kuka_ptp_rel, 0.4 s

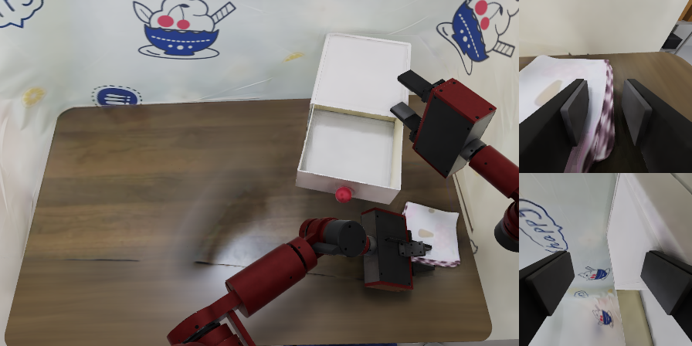R joints 127 -126 -71 -46 43 20 4, 573 18 270, 83 53 -18, -15 -10 -98, 66. L joints -103 -105 142 -58 -60 40 73, 336 -65 28, -3 -87 -48, -100 3 0, 32. Camera 152 247 831, 42 4 -91, 3 -100 -3

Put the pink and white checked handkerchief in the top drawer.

R: GRIP(66.6)
L: PTP_REL {A1 0.00, A2 -0.25, A3 -0.27, A4 0.71, A5 -0.32, A6 -0.15, A7 0.78}
L: GRIP(31.0)
